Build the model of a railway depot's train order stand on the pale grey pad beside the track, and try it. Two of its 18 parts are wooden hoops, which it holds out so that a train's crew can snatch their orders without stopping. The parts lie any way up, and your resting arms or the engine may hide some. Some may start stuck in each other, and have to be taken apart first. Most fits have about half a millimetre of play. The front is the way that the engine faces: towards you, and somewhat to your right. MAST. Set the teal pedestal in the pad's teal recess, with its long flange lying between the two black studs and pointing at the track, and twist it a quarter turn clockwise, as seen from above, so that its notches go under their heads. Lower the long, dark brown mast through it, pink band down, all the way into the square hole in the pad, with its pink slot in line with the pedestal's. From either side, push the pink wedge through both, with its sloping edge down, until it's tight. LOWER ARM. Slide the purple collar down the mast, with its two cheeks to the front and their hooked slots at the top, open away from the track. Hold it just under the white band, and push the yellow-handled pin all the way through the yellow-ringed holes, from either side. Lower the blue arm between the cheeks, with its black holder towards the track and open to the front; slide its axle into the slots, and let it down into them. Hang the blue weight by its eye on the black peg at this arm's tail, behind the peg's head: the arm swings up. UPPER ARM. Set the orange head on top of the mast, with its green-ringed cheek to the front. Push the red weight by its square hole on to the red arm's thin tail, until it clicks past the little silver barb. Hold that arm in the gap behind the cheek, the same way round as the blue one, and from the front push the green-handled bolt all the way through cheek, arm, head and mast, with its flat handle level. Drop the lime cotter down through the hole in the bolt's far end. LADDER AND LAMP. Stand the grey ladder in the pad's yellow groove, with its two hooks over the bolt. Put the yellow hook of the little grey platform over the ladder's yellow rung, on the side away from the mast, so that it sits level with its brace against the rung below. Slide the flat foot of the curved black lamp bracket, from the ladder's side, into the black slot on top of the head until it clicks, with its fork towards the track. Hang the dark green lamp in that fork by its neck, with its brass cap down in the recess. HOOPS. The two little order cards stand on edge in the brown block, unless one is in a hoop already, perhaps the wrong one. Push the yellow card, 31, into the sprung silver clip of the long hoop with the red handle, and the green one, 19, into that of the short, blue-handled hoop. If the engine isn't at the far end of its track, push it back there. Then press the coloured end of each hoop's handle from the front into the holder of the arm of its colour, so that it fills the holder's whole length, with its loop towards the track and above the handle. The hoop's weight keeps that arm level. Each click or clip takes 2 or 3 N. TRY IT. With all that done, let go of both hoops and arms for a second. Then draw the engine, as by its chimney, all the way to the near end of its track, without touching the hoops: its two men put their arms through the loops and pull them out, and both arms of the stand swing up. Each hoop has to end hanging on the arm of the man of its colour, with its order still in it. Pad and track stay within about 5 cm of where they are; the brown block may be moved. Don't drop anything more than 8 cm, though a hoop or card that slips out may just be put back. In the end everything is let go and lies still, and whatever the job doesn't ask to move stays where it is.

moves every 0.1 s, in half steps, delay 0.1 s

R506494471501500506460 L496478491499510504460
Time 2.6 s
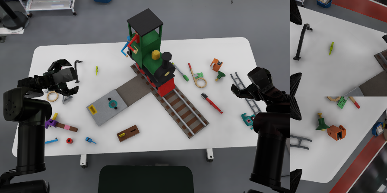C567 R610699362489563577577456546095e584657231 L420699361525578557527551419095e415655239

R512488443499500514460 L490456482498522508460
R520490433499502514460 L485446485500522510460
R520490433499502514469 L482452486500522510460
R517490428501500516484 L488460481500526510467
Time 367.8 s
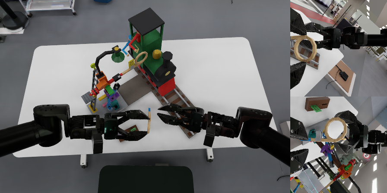C567 R512683312404513527510429569020e612628245 L505680296596527509487568428057e385617253

R490510490493500505500
R493508493
R497504495
R498502498
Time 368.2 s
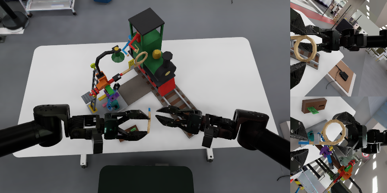C567 R511684311404511526511431572020e611629245 L505680297596527509487569428057e385617253

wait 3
R487504501
R481506504500500502500
R479506504
R483506505502498502500
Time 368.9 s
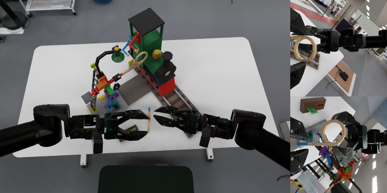C567 R508685311404511526512432572020e610630246 L505680297596527509487569428057e385617253

R489504502
R489502504
R487500503
R485500505
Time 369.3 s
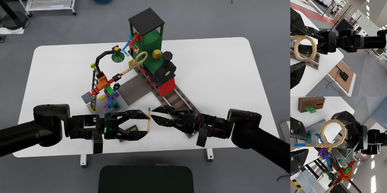C567 R506686312404510526512432572020e607632247 L505680297596527509487569428057e385617253

R487500503
R491500502
hold
hold
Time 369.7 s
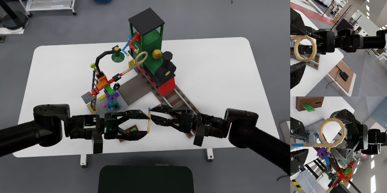C567 R504686312404510525512432572020e607633248 L505680297596527509487569428057e385617253

hold
R500500502500500498480
R500500500500500498480
R500498498500500500486
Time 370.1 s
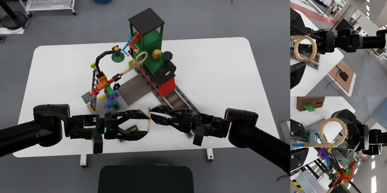C567 R503686313404510526512431572011e607633248 L505680297596527509487569428057e385617253

R502500498500500500493
R500500498500500500493
R500500500500500500493
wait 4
L498500500500500500514
L498500500500500500514
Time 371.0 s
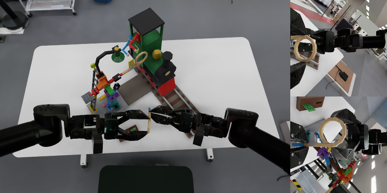C567 R503686312404510526512431572007e607632248 L505679297596527509487569429057e385617253

L500500502500500500512
L500500500500500500506
hold
hold
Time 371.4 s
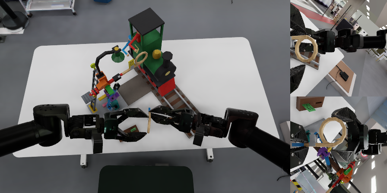C567 R503686312404510526512431572007e607632248 L505680297596527509487569429069e385617252

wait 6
L476494499
L454486497
L433484498497496505500
L429484498493494507500
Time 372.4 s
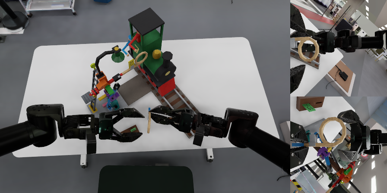C567 R503686312404510526512431572007e607632248 L499678296596527509487568428069e382615250

L447486497495494505500
L471494500490486510500
L485498501482480517500
L490494498478478520500
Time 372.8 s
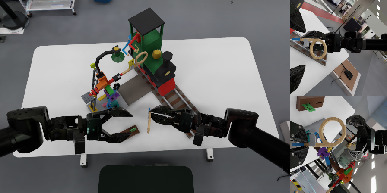C567 R503686312404510526512431572007e607632248 L490676296593535514488562423069e376609242

L494494499478476520500
L496494497480476518500
L496496497480478518500
L496498499479478520500
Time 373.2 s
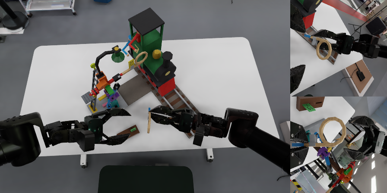C567 R503686312404510526512431572008e607632248 L488677297583551523495547412069e373604237

L498498502479478520500
L498502500480478518500
L500506502480478518500
L500510500479478520500
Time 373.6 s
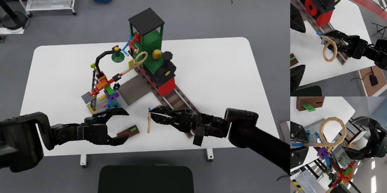C567 R503686312404510526512431572008e607632248 L486679297569567527505533406069e374601239

L500512502479478520500
L500516500480480518500
L500520502480480518500
L499526506479478520500
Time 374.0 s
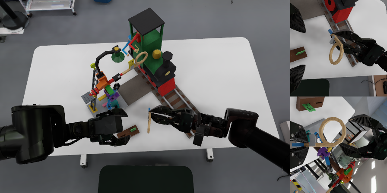C567 R503686312404510526512431572008e607632248 L485683297554580526517519403069e379601250

L499528506479478520500
L499530504479478520500
L497534504478476520500
L500538502478476520500
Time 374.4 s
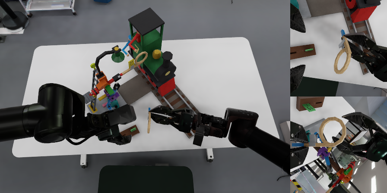C567 R503686312404510526512431572008e607632248 L484689297537590520532508406069e389603263

L498540502480478518500
L500526500487488512500
L500524500493494507500
L502524500495496503500
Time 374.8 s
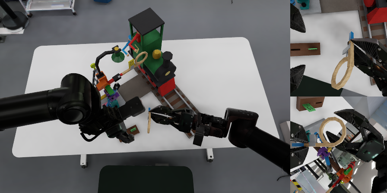C567 R503686312404510526512431572008e607632248 L483695298526596514543502410069e398605271

L502524498495496503500
L502520498
L504518499498498502500
L502518500498498502500
